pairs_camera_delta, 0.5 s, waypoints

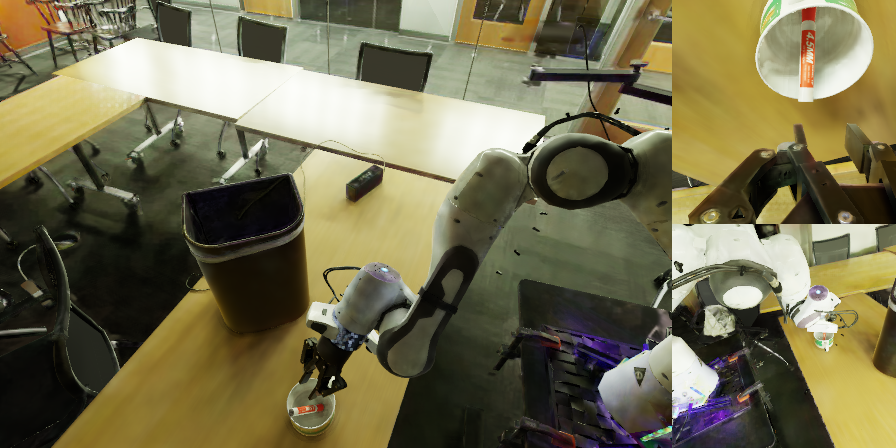R -60 369 842, -44 81 39, 55 58 -60, 37. Camera 1038, -1 -71 -71

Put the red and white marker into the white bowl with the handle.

position x=-3 y=+1 z=+1 rotation rx=-0.1 ry=-0.7 rz=+0.4 grip=+1
